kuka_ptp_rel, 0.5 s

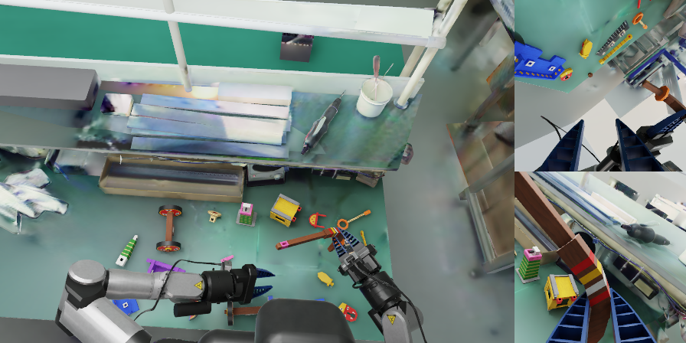R joints 21 -30 -7 -133 104 -31 17, 391 -194 309, 84 51 -18, 53 -71 46, 20. L joints -59 73 -95 -131 -40 7 -141, 253 1 217, 21 -84 -50, 81 -14 57, 35. Camera 57 56 1356, 45 1 -89, 6 -100 2

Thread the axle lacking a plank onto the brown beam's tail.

R: PTP_REL {A1 0.07, A2 0.34, A3 -0.08, A4 -0.24, A5 1.03, A6 -0.07, A7 1.07}
R: GRIP(6.6)
L: PTP_REL {A1 -14.02, A2 -27.66, A3 -2.70, A4 4.02, A5 67.28, A6 36.18, A7 3.71}
L: GRIP(34.6)
